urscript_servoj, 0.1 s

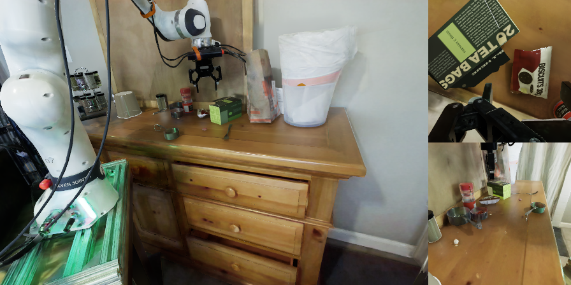R joints 13 14 23 -113 -8 126 -32, 491 342 129, -1 0 -100, -96 29 1, 79. Camera 223 -579 347, 26 85 -45, 94 -33 -10
servoj([0.2336, 0.2510, 0.3982, -1.9653, -0.1390, 2.1925, -0.5661])
rq_move(25)

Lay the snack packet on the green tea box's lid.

servoj([0.3082, 0.3662, 0.3827, -1.9310, -0.2371, 2.2111, -0.4234])
rq_move(1)
